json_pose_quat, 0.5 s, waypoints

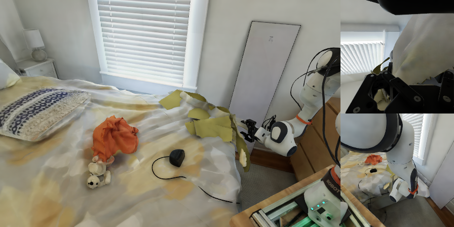R 596 -206 -18, 97 0 -24, -24 -1 -97, 79. Camera -68 646 712, 75 -35 -56, -40 -91 4
{"arm": {"position": [0.596, -0.206, -0.018], "rotation": [0.432, -0.559, 0.556, -0.437], "gripper": 0.079}}

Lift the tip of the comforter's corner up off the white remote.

{"arm": {"position": [0.591, -0.202, 0.038], "rotation": [0.444, -0.556, 0.501, -0.493], "gripper": 0.045}}
